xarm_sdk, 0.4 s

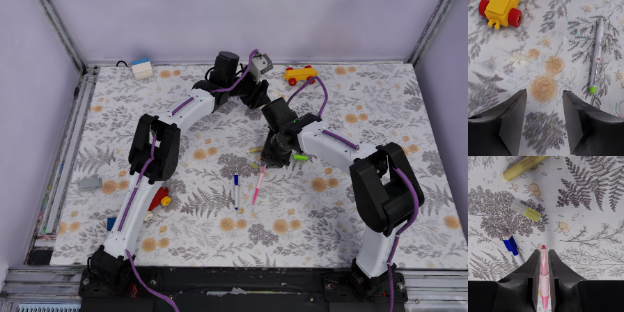R 323 -68 67, 33 21 -92, -24 -92 -30, 10. L 562 -67 72, 40 -81 -44, -89 -45 3, 38. Camera -180 -15 978, 50 4 -87, 2 -100 -3
right.set_servo_cartesian([323.5, -68.0, 66.9, -161.7, -14.8, -19.6])
right.set_gripper_position(101)
left.set_servo_cartesian([561.8, -66.8, 72.2, 176.1, -63.9, -59.4])
left.set_gripper_position(379)

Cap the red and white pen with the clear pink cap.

right.set_servo_cartesian([315.8, -85.5, 45.1, -176.0, -11.8, -3.2])
right.set_gripper_position(0)
left.set_servo_cartesian([578.4, -89.5, 64.2, 180.1, -64.5, -66.5])
left.set_gripper_position(383)
